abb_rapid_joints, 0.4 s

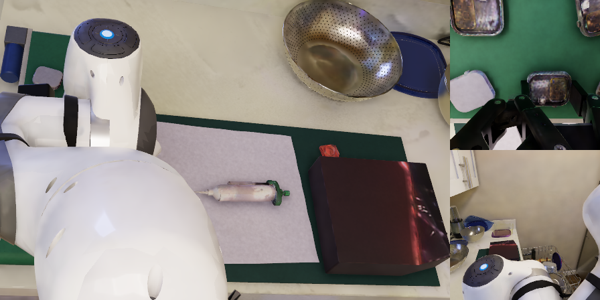R joints 65 10 18 -124 -6 135 93, 556 -69 60, 0 0 -100, 100 -8 0, 46. Camera 145 -9 859, 49 -30 -82, -16 -96 25
MoveAbsJ [64.8,10.5,18.4,-124.2,-6.5,135.0,93.3], vmax, fine, tool0;
g_MoveTo 46.1;

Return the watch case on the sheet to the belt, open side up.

MoveAbsJ [64.6,9.7,18.3,-123.7,-6.0,133.9,92.7], vmax, fine, tool0;
g_MoveTo 86.3;
